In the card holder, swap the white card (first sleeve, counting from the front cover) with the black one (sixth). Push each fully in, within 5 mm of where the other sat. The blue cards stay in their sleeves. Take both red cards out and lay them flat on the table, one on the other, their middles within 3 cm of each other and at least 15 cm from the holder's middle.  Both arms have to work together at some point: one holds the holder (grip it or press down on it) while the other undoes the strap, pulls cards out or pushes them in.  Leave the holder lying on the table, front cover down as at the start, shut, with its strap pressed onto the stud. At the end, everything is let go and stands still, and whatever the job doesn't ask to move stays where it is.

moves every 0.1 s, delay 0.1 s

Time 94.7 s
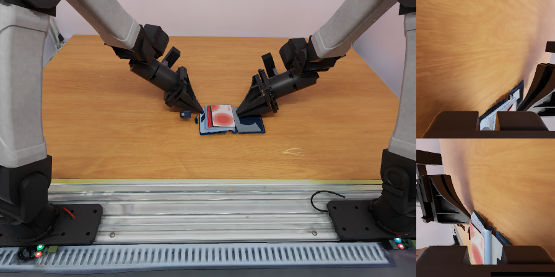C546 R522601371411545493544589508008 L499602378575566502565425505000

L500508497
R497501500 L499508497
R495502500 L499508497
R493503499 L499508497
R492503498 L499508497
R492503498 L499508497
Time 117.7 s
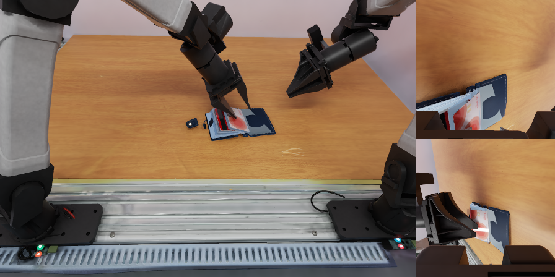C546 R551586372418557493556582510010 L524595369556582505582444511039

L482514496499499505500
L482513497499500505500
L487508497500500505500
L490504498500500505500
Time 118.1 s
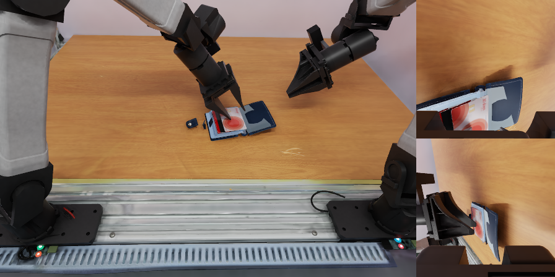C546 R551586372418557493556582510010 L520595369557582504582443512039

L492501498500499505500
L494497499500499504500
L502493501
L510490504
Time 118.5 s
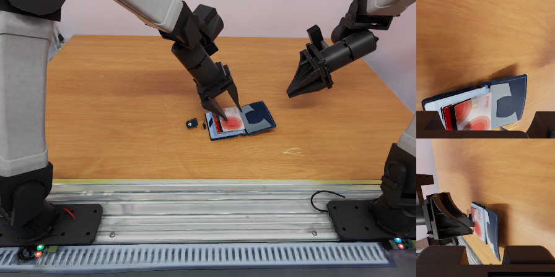C546 R551586372418557493556582510010 L518595367554584503583446513039

L517486507
L522484510
L519490506
L513498502
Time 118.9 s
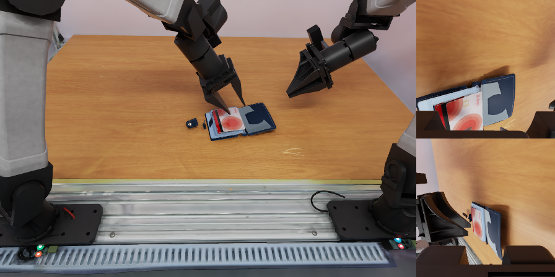C546 R551586372418557493556582510010 L521591369554584504583445511039

L507505501499498502500
L505506501498498503500
L506506501498498503500
L506506502499498502500
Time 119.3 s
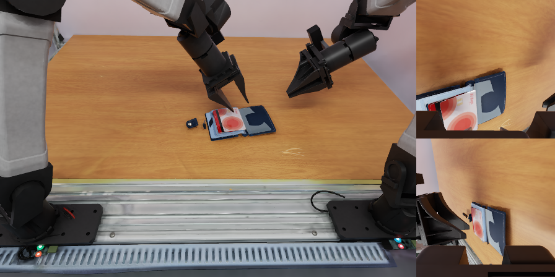C546 R551586372418557493556582510010 L522590369554584505583445511039

L506505502
L503506501
L502504502
L502501502
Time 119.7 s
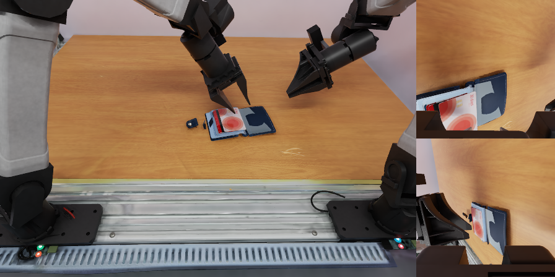C546 R551586372418557493556582510010 L523591369553585504584447513039

L501499501
L501498500
L501499500
hold
L491502502500501497487
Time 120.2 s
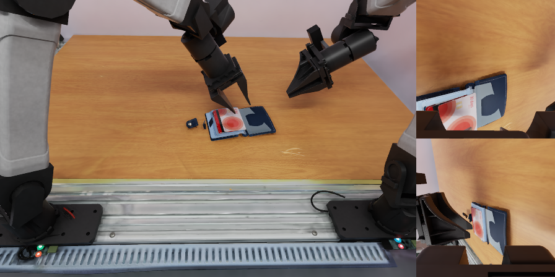C546 R551586372418557493556582510010 L523591370553585505584447513039

L482504504501501493487
L472508501500501492483
L461509499498501492491
L463500500500502490481
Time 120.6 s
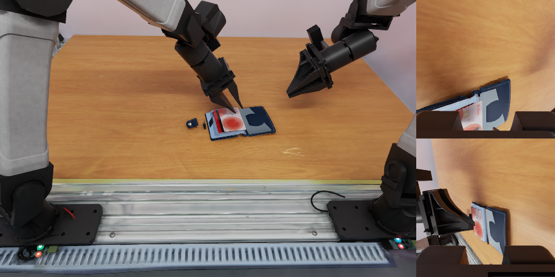C546 R551586372418557493556582510010 L520595372558582507580442514013

L467493500502503487491
L478493496502504488500
L486496492501504489500
R488504498500499500500 L493499489501505490500
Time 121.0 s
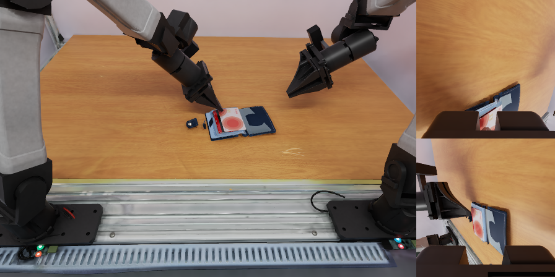C546 R551586372418557493556582510010 L511597375566575509574434514000

R476508497500498500500 L494501489500504490500
R466509493498497500500 L493500491499503493500
R462507492497498500500 L491501491498502497500
R463506493497499500500 L492503491497501499500
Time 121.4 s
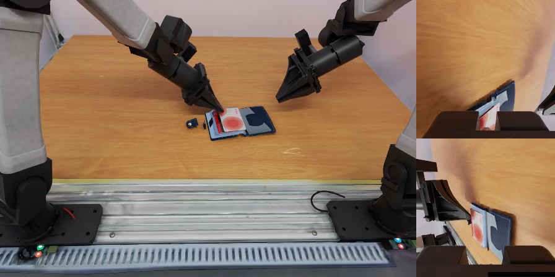C546 R544590371418557491556582514010 L512597374572569509568427510000

R464505493496500499500 L493506493
R464504493496500499500 L493508493
R464505493496500499500 L493510493
R464506493496500498500 L493513492497501500500
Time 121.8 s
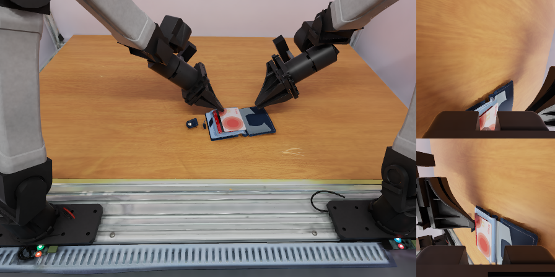C546 R531593369419557488555582516010 L512597375573568510567426509000

R465509493496500498500 L492515491496501500500
R478513495495501497500 L492514490496501501500
R491517496494503497500 L491511490496501501500
R499514498496503497500 L491510491496501501500
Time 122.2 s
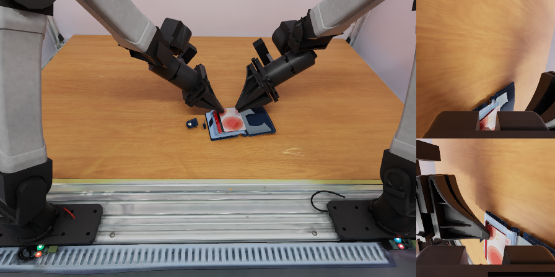C546 R521595367419556486554582517010 L512598375574567510566426509000

R501509500498502497500 L492510491496501501500
R501506501 L492510491496501501500
R501508502 L491510491496501501500
R501510502 L492510492496501501500
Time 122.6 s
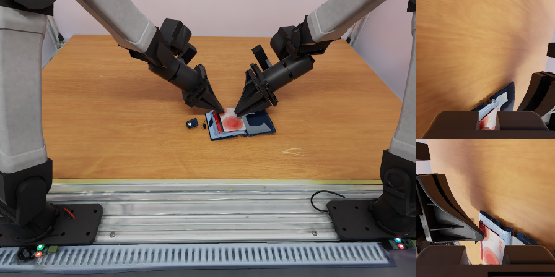C546 R521597367419557485555582515010 L512598374574567509566425509000

R501511501 L493509493497500502500
R501511501 L495509494498500502500
R501511501 L496509494499500503500
R504509501 L496509494498500503500
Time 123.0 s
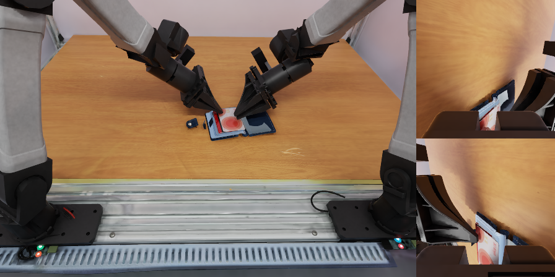C546 R520599367419557485555582515010 L511598374575565508565424510000

R507508502 L496509495499500503500
R509508502 L496509496499500503500
R510508502 L496508496499500503500
R512508502 L496508496499500503500
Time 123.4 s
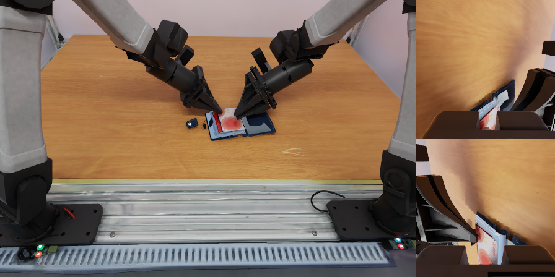C546 R521599367418556485554583514010 L511598374575565508565424510000

R513508502501501497500 L496508496499500503500
R511503503501500497500 L496508496499500503500
R510499502501500497500 L496508496499500503500
R508495504503500497500 L496508496499500503500
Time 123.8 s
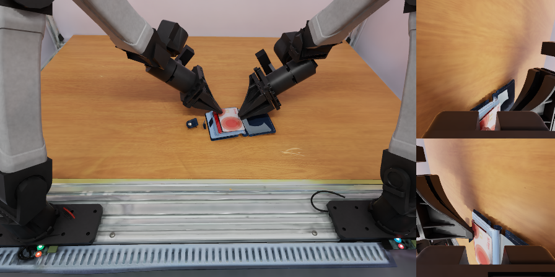C546 R523600366419556484555583511010 L511598374575565508565424510000

R506490507505500498500 L496508496499500503500
R508492509505500503500 L497508496499500503500
R509494511506500506500 L497508495499500503500
R509496511505500508500 L496508496499500503500
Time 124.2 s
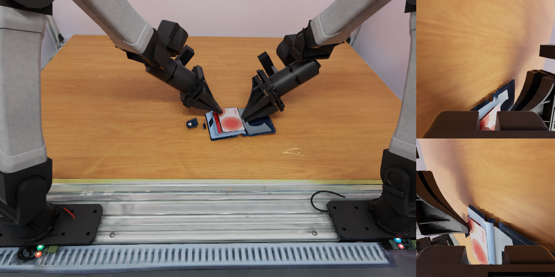C546 R526600365419556483556583509010 L511598374575565508565424510000

R505497507504499507500 L496508496499499503500
R504501505503499507500 L496508496499500503500
R504502504503499507500 L496508496499500503500
R506503505502499508500 L496508497499499504500
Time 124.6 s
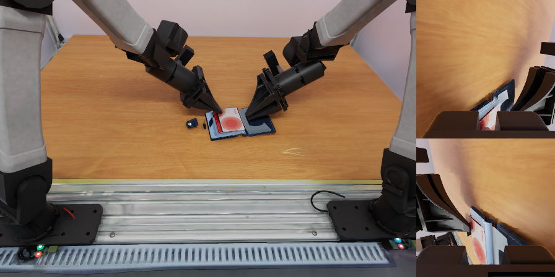C546 R527599367416551485550586510010 L511598374575565508564424510000

R507504504502499508500 L496508497499499503500
R505503503502499506500 L496508497499499503500
R502499503503499504500 L496508496499499504500
R500497503503499503500 L496508496499499504500
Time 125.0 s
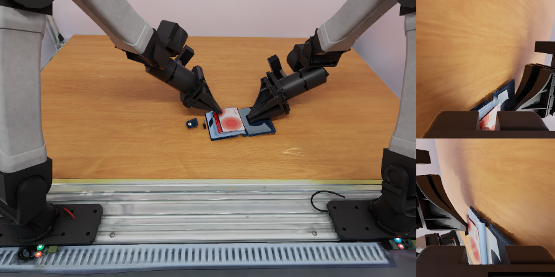C546 R529601367413546484545589510010 L511598374575565508564424510000

R501498503502500502500 L496508497499499504500
R501499503 L496508497499499503500
R501499503 L496508497499499503500
R501500503 L496508497499499503500
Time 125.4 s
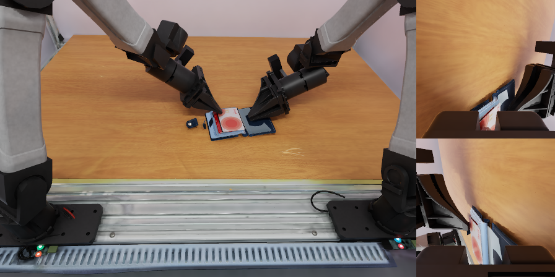C546 R529601367412545484544589511010 L511598374575565508564424510000

R501500503 L496508497499499504500
R500500502 L496508497499499504500
L496508497499499503500
L496508498499499503500
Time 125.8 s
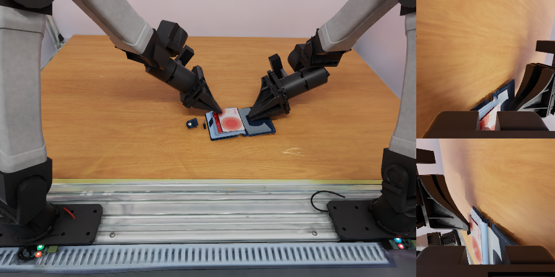C546 R529601368412545485543589511010 L511598374575565508564424510000

L496508497499499504500
L496508497499499504500
L496508497499499503500
L496508497499499503500
L496508497499499504500
R506496501 L495506496499499504500
R511492502500500498500 L495504496499499503500
R516489504501500497500 L494501496499499503500
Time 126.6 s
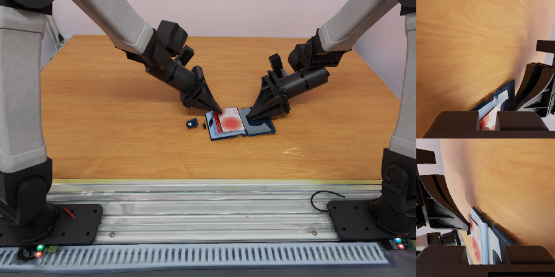C546 R530601367412545484544589510010 L511598374575565508564424510000

R517488508505499497500 L494500495500499503500
R522483511508499495500 L495500496500500503500
R528479511508498494500 L496500497
R532476512510498493500 L497495498
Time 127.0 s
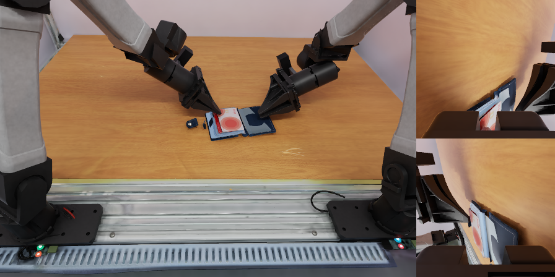C546 R536597367413546482546589504010 L510598373575566508565425510000

R534474515513497493500 L497490498
R534473513513497492500 L498485500
R534473512513497491500 L500481503503500501500
R524480509512497493500 L509479504504500503514
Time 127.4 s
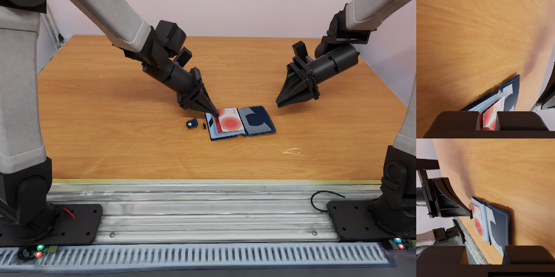C546 R545591369415550483550587503010 L509598371573568505567427513000

R514487507511496495500 L519478506505500506510
R506492504508496496500 L528475508507499508518
R504492502506497497500 L530477506506499509507
R503492502506498497500 L534475508506499508516
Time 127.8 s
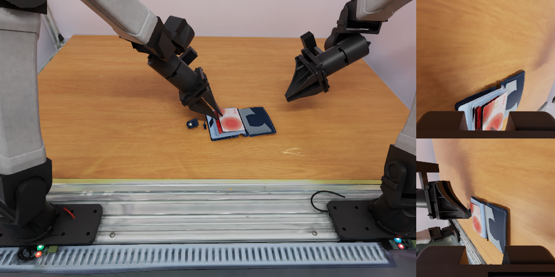C546 R550588371417554485553584510010 L510597369565576501575436515017

R502491502505499497500 L537476507506499507509
R502491503504499498500 L537475513506497506515
R501493502503499499500 L536476513505497506509
R500497501 L532480515506496502505
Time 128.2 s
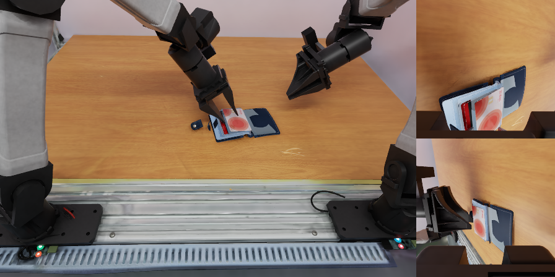C546 R551586372418556486554583513010 L517596366553585499584447513037

L528486516506496498500
L523490516505496496500
L523492517505497495500
L521492516505497495500
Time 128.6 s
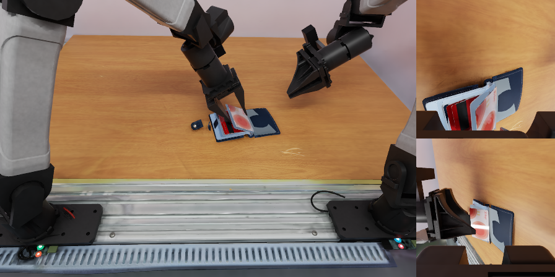C546 R551586372419556486555583514010 L522597366550586499586450513039

L518492514505497496500
L515494512505497497500
L514496512505497497500
L514498512505498497500
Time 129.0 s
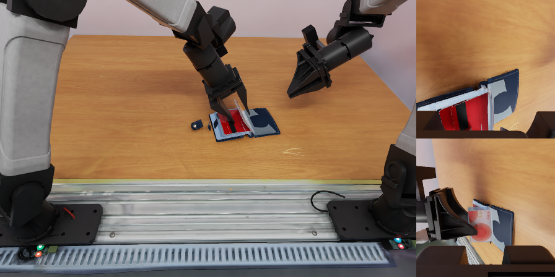C546 R551586372419556486555583514010 L523596367552586499585449513039

L513501511504498498500
L509501510504498498500
L505500510504498498500
L502501509504498498500
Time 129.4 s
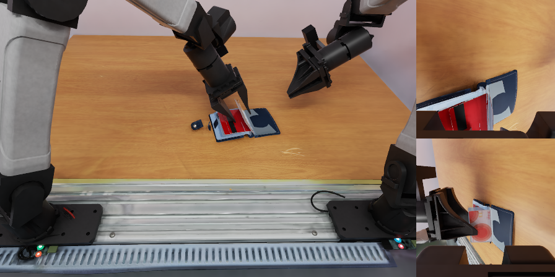C546 R551586372419556486555583514010 L524596367552585500584448513039

L498501509504498499500
L500502509504497500500
L502504508504498501500
L504506508504498501500
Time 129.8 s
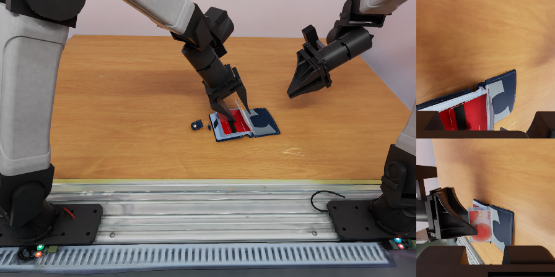C546 R551586372419556486555583514010 L524596367554584500583446513039

L505508509504498501500
L506508510504497501500
L508507510504497501500
L510507510504497501500
L512508511504497501500
L514507511504497501500
L516507511504497501500
L518507511504497501500
L518508511505498502500
L518503511505498502500
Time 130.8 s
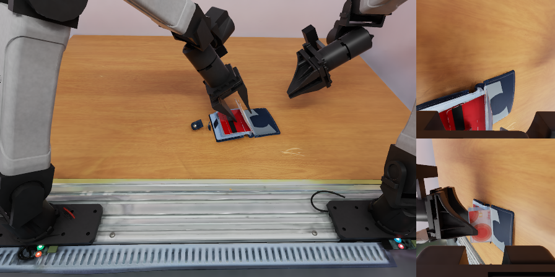C546 R551586372419556486555583514010 L524596368555584499583446514039

L517497510505498502500
L516492510505498501500
L516487510505498500500
L516487510505498499500
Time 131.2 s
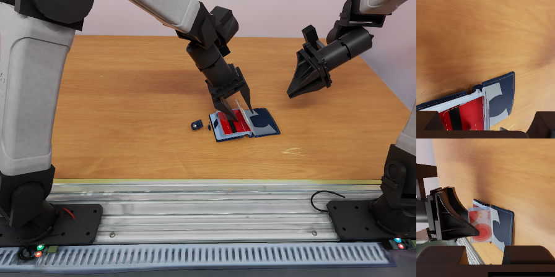C546 R551586372419556486555583514010 L525597368552585499584448514039

L513485510505498498500
L509484510505498497500
L507482509505498497500
L505481508505498497500
L502479508505498497500
L500478508505498497500
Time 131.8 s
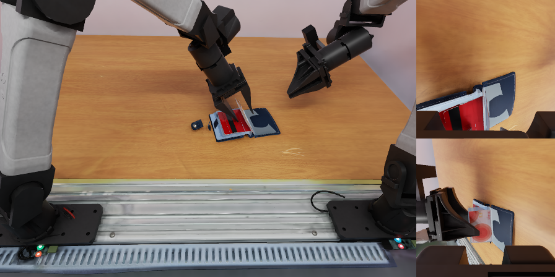C546 R551586372419556486555583514010 L525597368551586500585450514039

L499478507505498497500
L501478506505499497500
L502479507504499496500
L503479507504499496500
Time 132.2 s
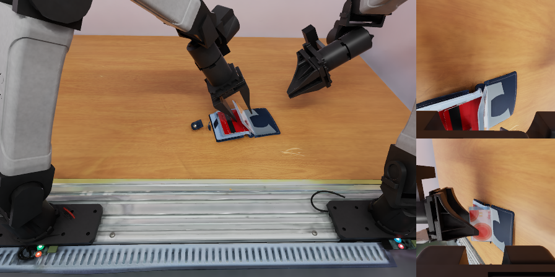C546 R551586372419556486555583514010 L525597368550586500586450514039

L503479507504499496500
L503479507504499496500
L503479507504499496500
L504479507504499496500
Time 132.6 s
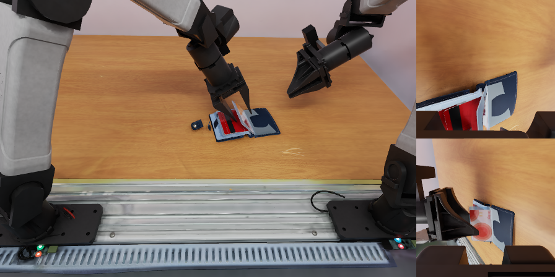C546 R551586372419556486555583514010 L524596368550587500586450514039

L505480507505499496500
L505484506504499497500
L504490505502499498500
L504496504
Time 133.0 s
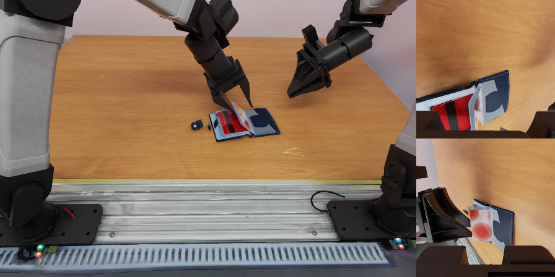C546 R551586372419556486555583514010 L524592368552585503585448513039

L504498503
L504498503
L504498503
L503498503
L502500502
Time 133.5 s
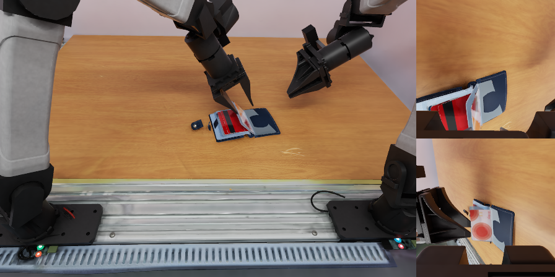C546 R551586372419556486555583514010 L525591369552585504584447512039

hold
L500502500
L500503499
L500503499
L500503499
L500503499
L500503499
L500503499
L500503499
L494501498500499500500
L488500497
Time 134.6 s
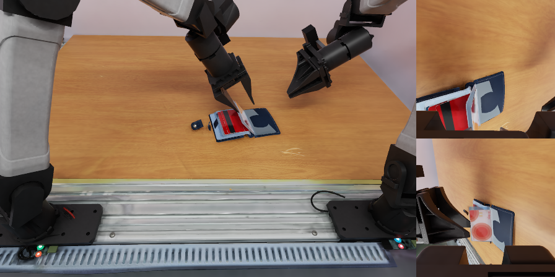C546 R551586372419556486555583514010 L525590370553585505584447512039

L482499494499497501500
L477496492499496501500
L487481495501497499500
L497469498
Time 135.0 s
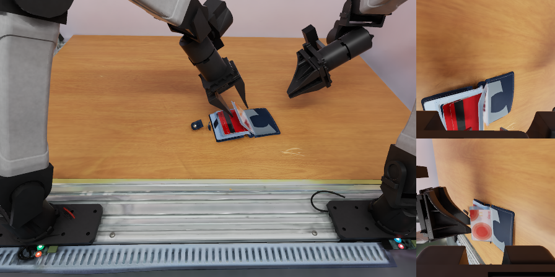C546 R551586372419556486555583514010 L521593369552586504584448516039

L509474500
L520480503
L526486505
L528496500
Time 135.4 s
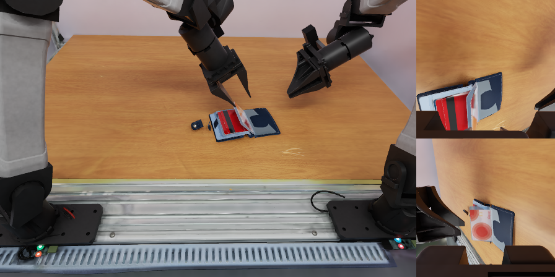C546 R551586372419556486555583514010 L524585371554584508582446516039

L517512496497501502500
L507519495497500503500
L500521495498500503500
L499519496
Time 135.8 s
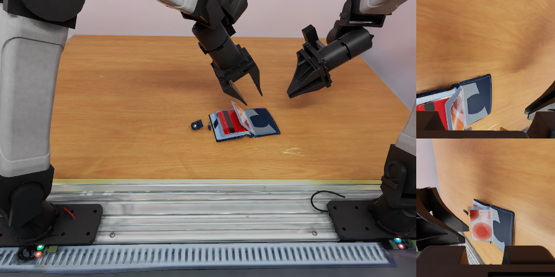C546 R551586372419556486555583514010 L530586372554584508582446516039

L497521494
L494525490497501503500
L492528489496501504500
L491528489496501504500
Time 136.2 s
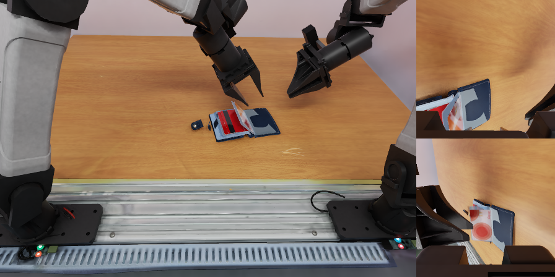C546 R551586372419556486555583514010 L531588373555583510582444515039

L493525491496500503500
L494522491497500503500
L496521491497501503500
L496521491497501503500
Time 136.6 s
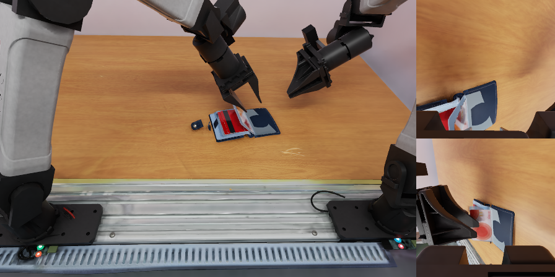C546 R551586372419556486555583514010 L530592373555583509582444515039

L492519491497501503500
L488517489496501504500
L485515488496501504500
L484514487497501503500
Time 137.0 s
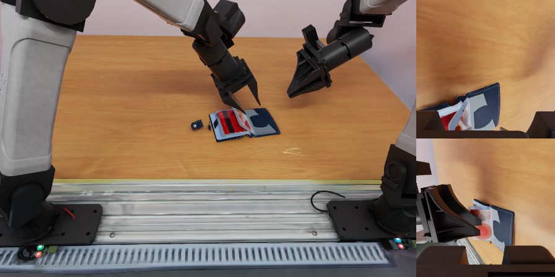C546 R551586372419556486555583514010 L530594373554583509582445515039

L484511487497501502500
L483507488498502502500
L483501488498501503500
L485495489498501503500
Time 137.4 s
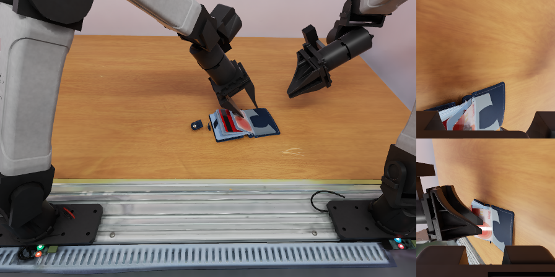C546 R551586372419556486555583514010 L528596372555583509582444516039

L493491491498502503500
L500487494499502503500
L503487496
L504489499
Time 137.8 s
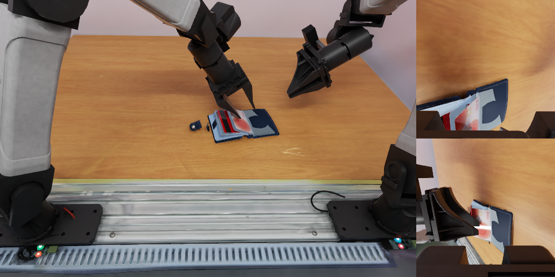C546 R551586372419556486555583514010 L527594370552585506583448518039

L501493498
L500496497
L500495496
L500495496
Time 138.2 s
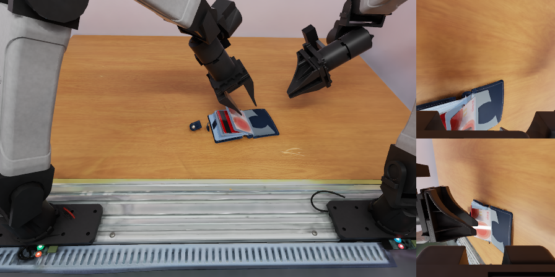C546 R551586372419556486555583514010 L527593371552585507583447518039

L501495497
L501495498
L501495499
L501495500
